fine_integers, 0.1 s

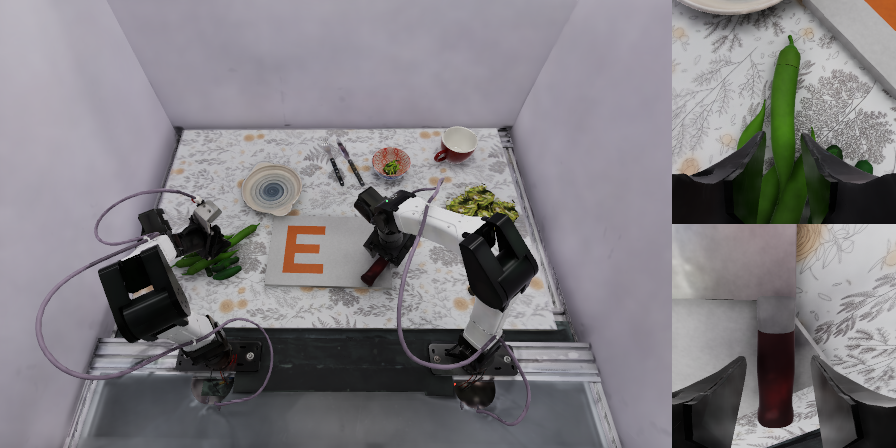R 248 -105 47, 20 -15 -97, -58 -81 0, 51. L 300 333 54, 64 -57 -52, -65 -76 2, 29. Camera -198 2 934, 53 2 -85, 2 -100 -2
24805,-10471,4733,28951,-9304,3706,5137,29958,33291,5354,23113,-8479,12965,2915

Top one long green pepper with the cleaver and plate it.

25630,-12278,6511,30130,-10325,6220,5176,29960,33265,5374,23108,-8479,12967,2895
